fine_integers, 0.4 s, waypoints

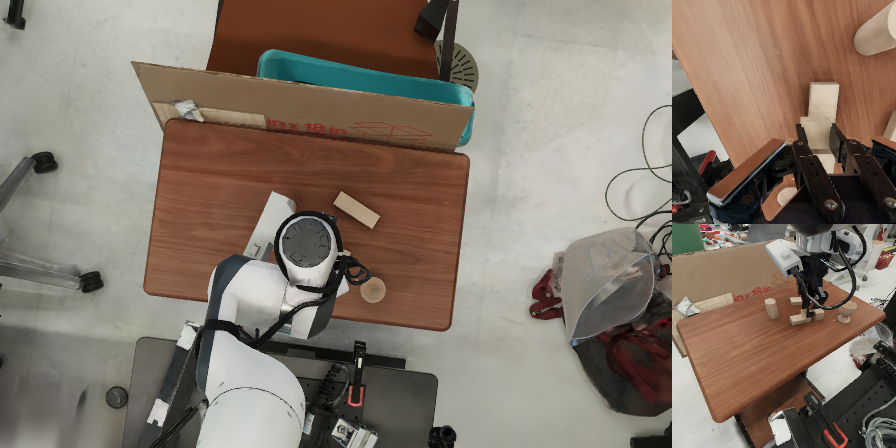R 546 0 45, -3 -1 -100, 97 -25 -2, 28. Camera 546 -41 1333, 4 1 -100, 17 -99 0
54570,-33,4534,-24752,-19249,478,2798

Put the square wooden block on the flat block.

55735,76,3784,-24970,-19102,58,3
